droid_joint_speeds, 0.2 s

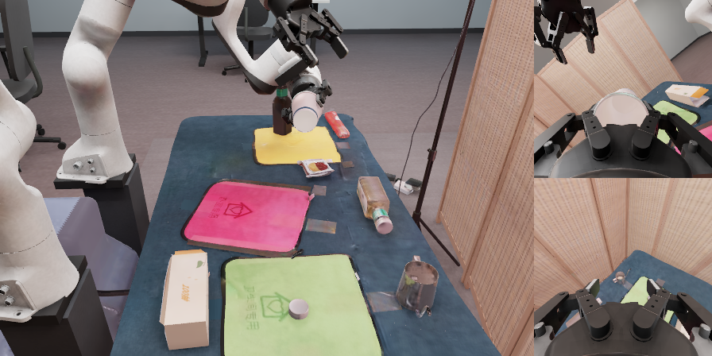R joints 6 -3 20 -111 -53 113 52, 598 -129 463, 51 -59 -63, -77 -64 -1, 80. L joints 19 32 -22 -107 -78 92 129, 582 -9 306, -13 -99 2, -78 9 -62, 67. Camera 447 -876 659, 4 85 -52, 100 -5 0

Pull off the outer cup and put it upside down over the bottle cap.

[0.20, 0.16, 0.17, 0.30, -0.82, -0.35, 0.13, 0.06, 0.07, 0.43, -0.27, 0.22, -0.51, -0.39, 0.21, 0.21]
